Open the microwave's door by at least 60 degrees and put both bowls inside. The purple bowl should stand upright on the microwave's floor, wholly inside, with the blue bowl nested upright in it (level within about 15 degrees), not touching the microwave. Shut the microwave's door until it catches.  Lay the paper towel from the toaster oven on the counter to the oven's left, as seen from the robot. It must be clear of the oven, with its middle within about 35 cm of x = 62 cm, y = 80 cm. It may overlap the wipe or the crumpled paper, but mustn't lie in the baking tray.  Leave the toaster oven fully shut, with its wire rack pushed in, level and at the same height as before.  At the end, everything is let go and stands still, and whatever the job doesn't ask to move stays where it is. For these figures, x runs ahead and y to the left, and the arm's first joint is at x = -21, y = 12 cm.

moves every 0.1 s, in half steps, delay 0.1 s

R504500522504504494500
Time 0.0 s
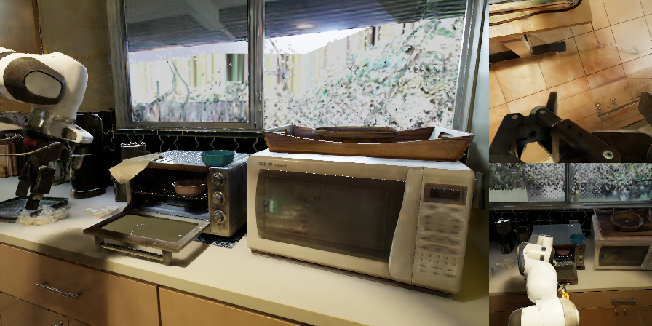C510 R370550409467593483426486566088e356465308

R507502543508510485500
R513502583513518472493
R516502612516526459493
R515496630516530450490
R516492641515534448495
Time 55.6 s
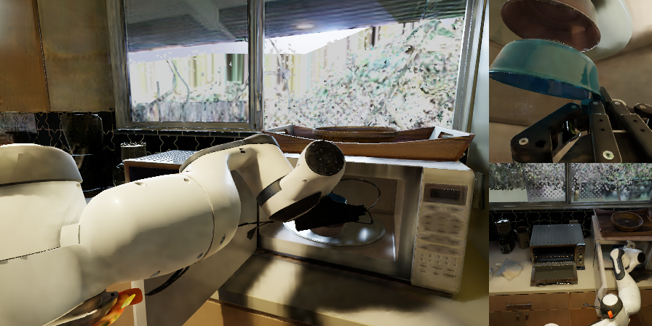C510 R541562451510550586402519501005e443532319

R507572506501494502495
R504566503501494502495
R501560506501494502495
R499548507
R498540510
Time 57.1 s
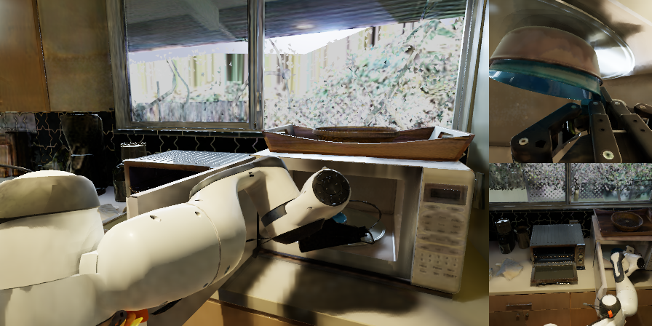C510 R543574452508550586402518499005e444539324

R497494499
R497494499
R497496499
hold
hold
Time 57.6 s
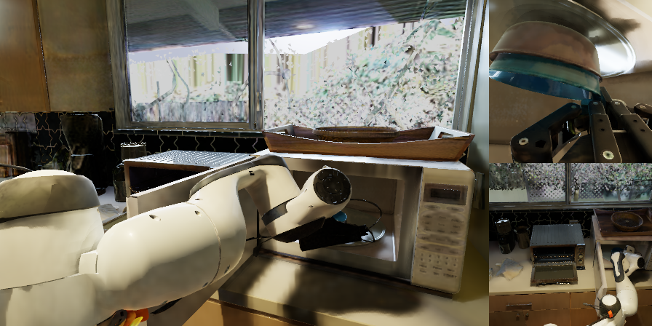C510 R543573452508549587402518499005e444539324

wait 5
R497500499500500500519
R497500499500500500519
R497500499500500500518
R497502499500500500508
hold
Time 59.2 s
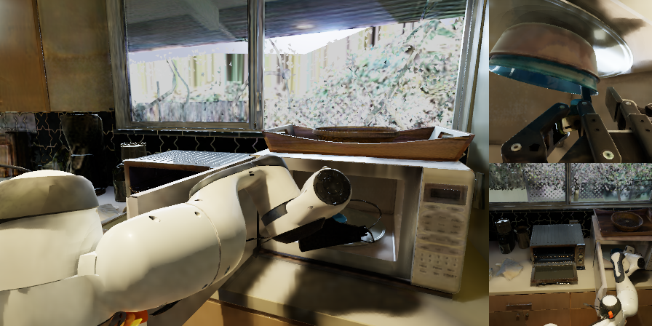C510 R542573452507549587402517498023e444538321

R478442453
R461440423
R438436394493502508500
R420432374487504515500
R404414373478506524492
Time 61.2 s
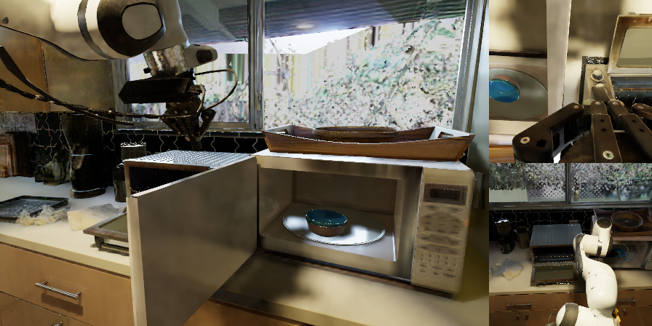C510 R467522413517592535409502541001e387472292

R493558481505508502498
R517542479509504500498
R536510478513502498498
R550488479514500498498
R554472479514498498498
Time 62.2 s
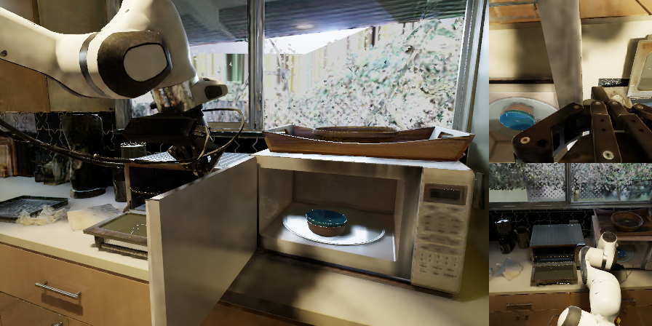C510 R478536401519592534411501545001e387474287

R598464473522494494498
R611464478523492493498
R631466486525490492498
R647466492527490492498
R661470508527490492498
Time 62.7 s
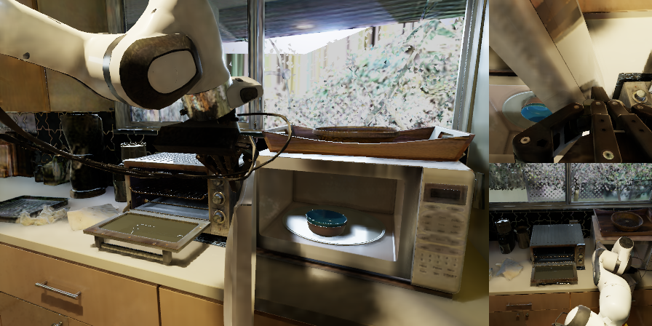C510 R498536392521588542409501542001e395477286

R668476517527490492498e610550532
R667478540527490492498e621560540
R665480554527490492498
R654482568525490492498
R646488574526492494498
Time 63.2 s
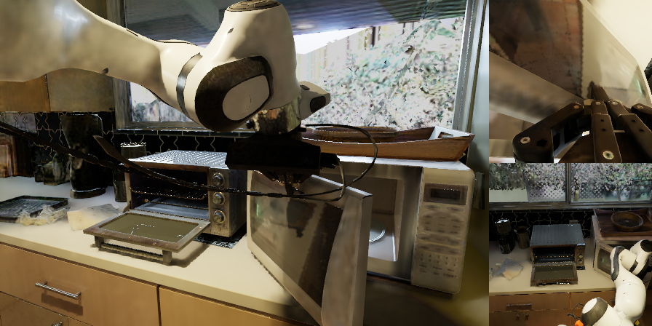C510 R523538393523583551408502539001e410485291

R632494577524492495498
R621500573522492496498
R605504567518494496498
R592506563516494497498
R578506556513494498498
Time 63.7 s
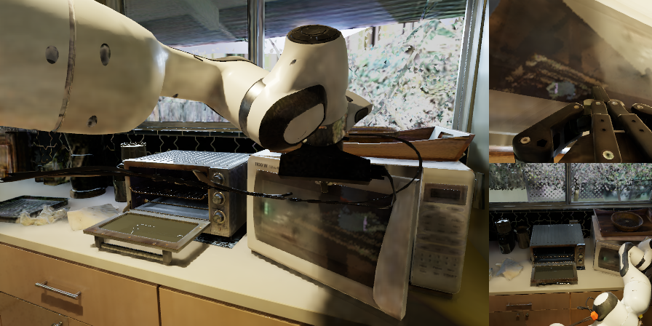C510 R544540405524576560407501536001e427498301

R569504551513494498498
R563504548510496498498
R556504544510496498498
R551506542508498498498
R548506539508498498498
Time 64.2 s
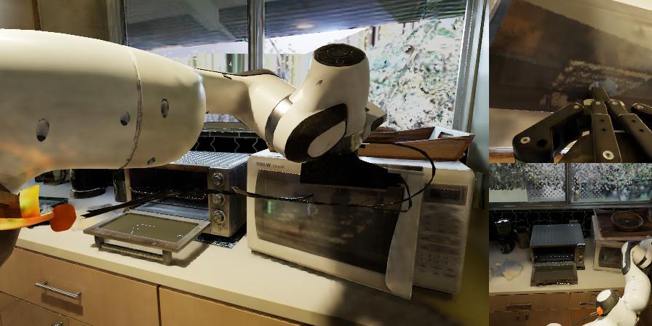C510 R552542413524573564406500534001e434507309

R546508536506498499498
R544506537506498499498
R537504536507498497498
R532500536509500496498
R527500534509500496498
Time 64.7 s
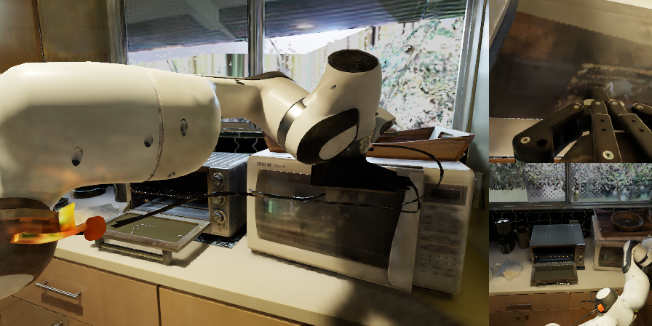C510 R556544414522574564406500533001e437511315

R523500529507500497498
R521500525507500497498
R519498522505500497498
R517498516
R516496506
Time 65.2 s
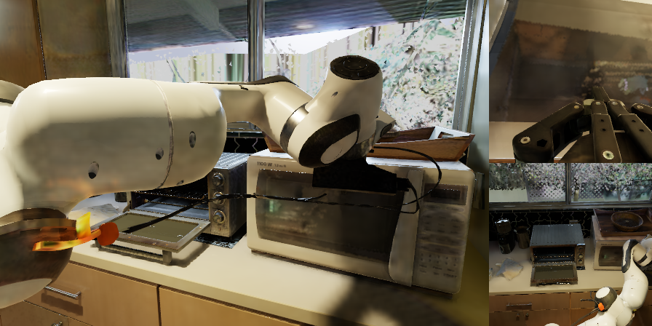C510 R557544419522572566405499533001e438514318

R513494494
R506494490
R499496494
R496498497
R495500498
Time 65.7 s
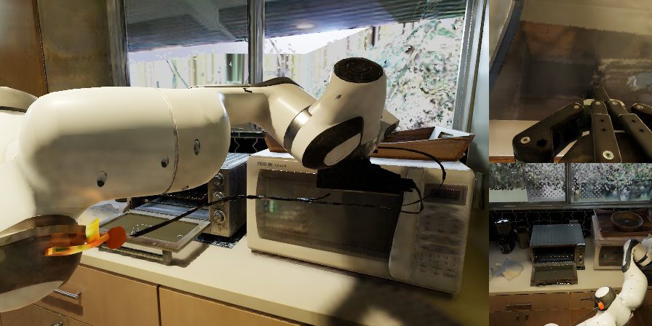C510 R559544418524571567406500534001e438516320

R493500499
R493500499
R493500499
R493500499
R493500499
R493500499
R495500498
R496498497
R496498495
R496498495
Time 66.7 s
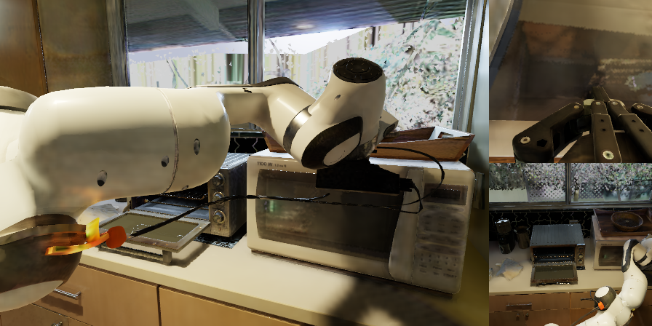C510 R559544419524571567406500533001e438515320

R498500496
hold
hold
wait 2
R480504476500496500498
R460508453498494501498
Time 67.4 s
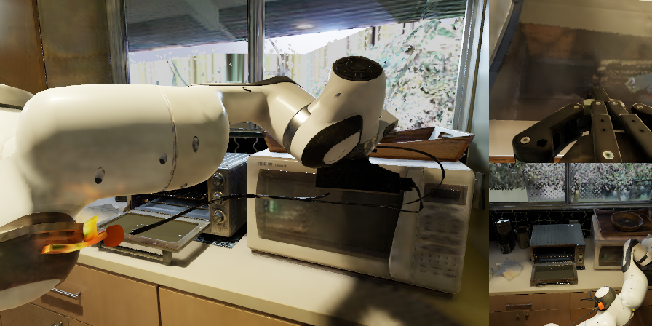C510 R559544418523571566406500533001e438515318

R420528443495478503498
R387546445490462502498
R355570474486444502498
R335586503483432501498
R328592529487424500498
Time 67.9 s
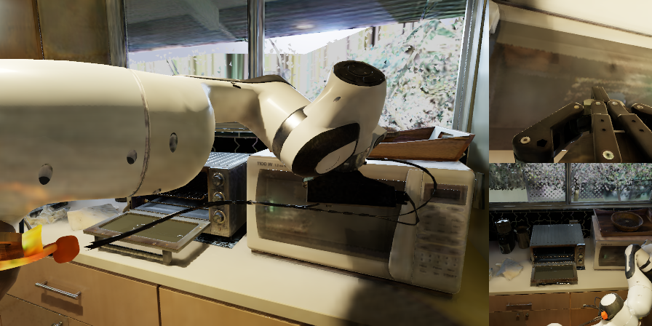C510 R539554409505577563401498510001e435510304

R330592543493420499498
R333586549503420501498
R337582549513420505498
R340576550522422509498e528574480
R342572549528424513498
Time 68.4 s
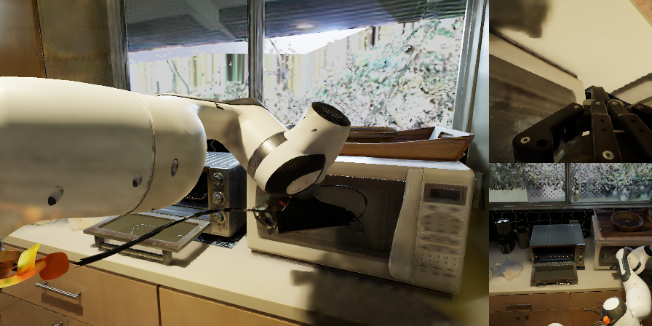C510 R506572416472581552409494460001e436513300

R348566548535428517498
R355562549537432518498
R364556549539440517498
R370552553538444520498
R385554552533456518498
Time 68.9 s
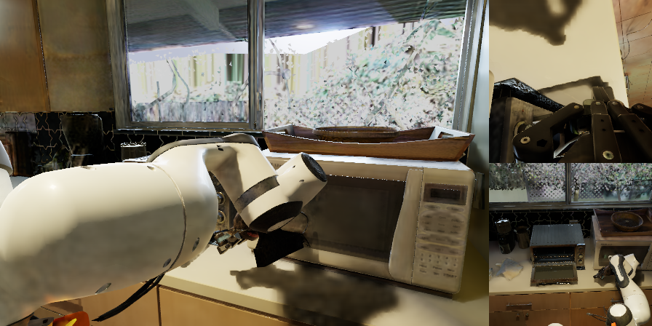C510 R479585421444570545433493427001e440524300

R401558552529466515498
R419556554522480509498
R432556552516490506498
R442542554512496501498
R447530556510500498498
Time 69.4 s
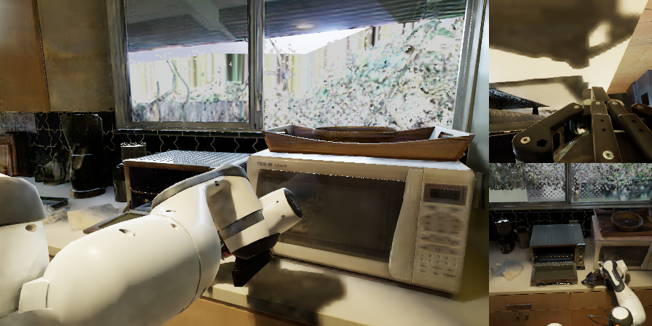C510 R457597429430559539449496414001e442535302

R455518555509502496498
R462510551507504497498
R478488537505510497498
R494468525505514496498e495480485
R506442517503520496498e488466470
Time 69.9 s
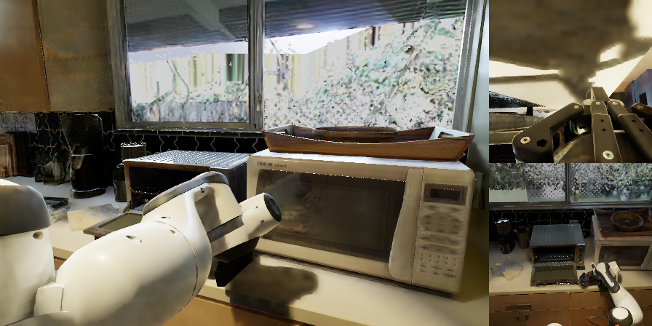C510 R449598435430558541449498414001e442535301

R511420508503524496498
R511398510503526496498
R509384514501528497498
R511376528500532496498
R512372539500534496498
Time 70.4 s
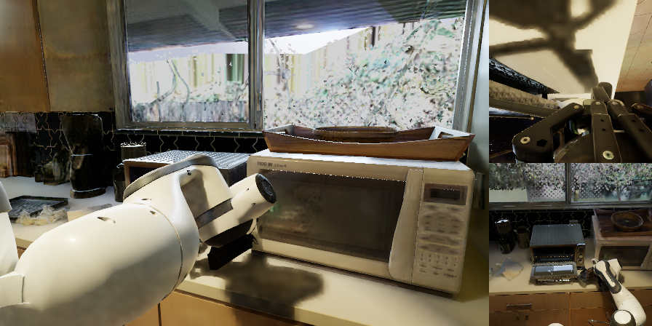C510 R450585435436559549439499421001e440530296

R515376555500534496498
R519378564501534497498
R525390577501534497498
R532398582501534497498
R535414587501532497498
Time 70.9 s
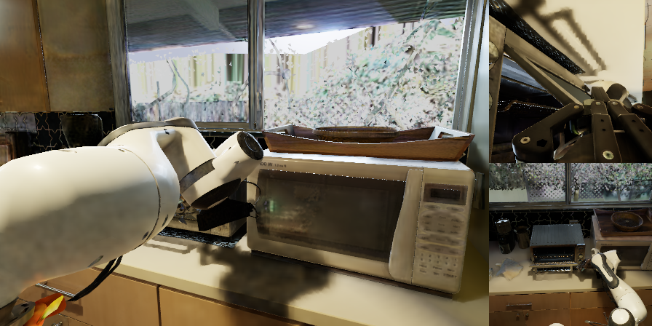C510 R453565443447561559425499434001e437519295

R540422589502530499498
R542434588502528499498
R545440585504528498498
R545448576504524498498
R545458567502522499498
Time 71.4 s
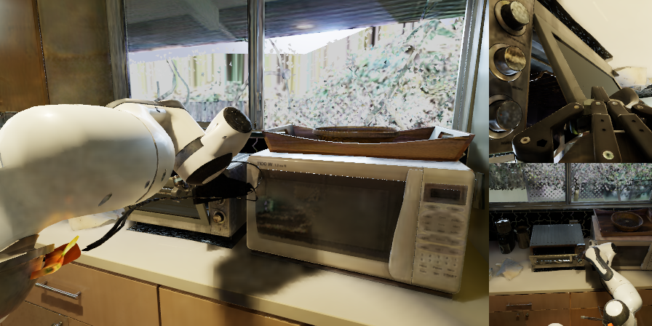C510 R456554456458562566415499447001e436512302

R532468525502516499514
R520474486504512498511
R513474452504510498524
R504472429504510500514
R502468421504508500528
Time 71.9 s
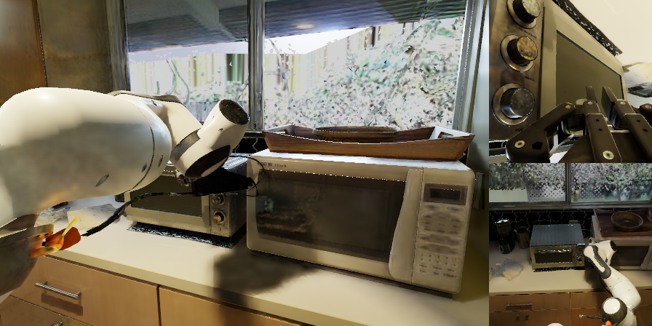C510 R457552455461563567413499451019e434510301

R501466422504506500518
R500464427504504500530
R500464431504504500523
R502462439506502499526
R504462447506502499517
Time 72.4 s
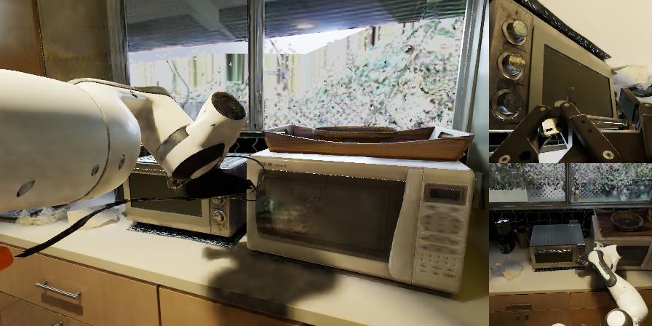C510 R457549438463564568412498453058e429508287

R504466467506500499512
R505470487508500498507
R504472500509500500500
R503474507509498500500
R506472508509500500500
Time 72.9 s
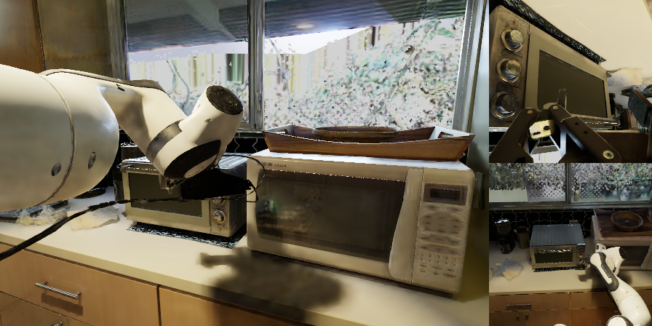C510 R457548433463564567411498454070e426507282

R509472509509500500500
R510474506509500500500
R512480506506500499500
R511488504
R506494504e508514498
